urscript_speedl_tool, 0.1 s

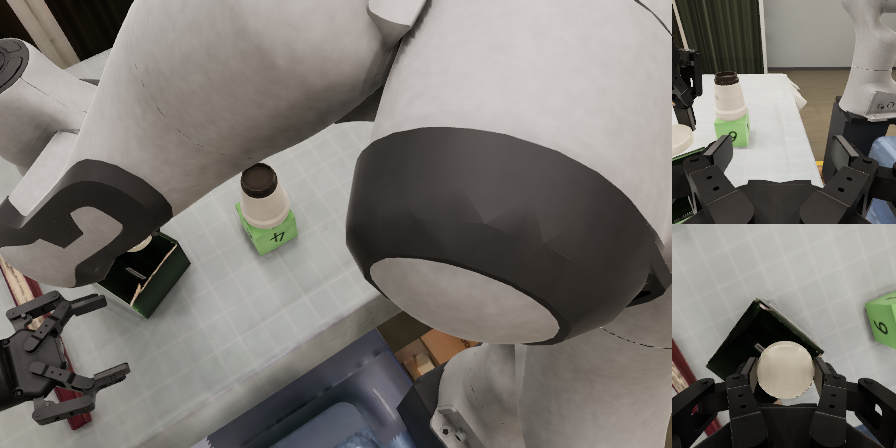R -283 679 318, 0 100 3, 99 -1 17, 49. L -271 650 166, 86 25 44, 46 -1 -89, 85. Camera 826, -1 90 43, 100 1 0

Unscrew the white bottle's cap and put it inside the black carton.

speedl(in_tool([-0.003, -0.013, 0.024, 0.01, -0.02, 0.03]), a=5) # right
rq_move(229) # right
speedl(in_tool([0.000, 0.000, 0.000, 0.00, 0.00, 0.00]), a=5) # left
rq_move(1) # left
